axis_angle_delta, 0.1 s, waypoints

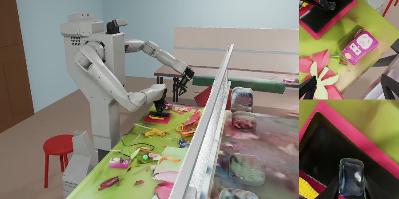R 344 286 31, -15 14 -98, 71 71 -1, 32. L 431 497 139, -41 -46 -79, -75 66 0, 89. Camera 972 -1648 881, -33 88 -34, 94 35 0

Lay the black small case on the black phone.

right rotation: -0.05 -0.59 0.81 0.6; gripper: 4.7
left position: -0.1 0.0 -0.1; rotation: 0.15 0.45 -0.88 0.4; gripper: 9.0
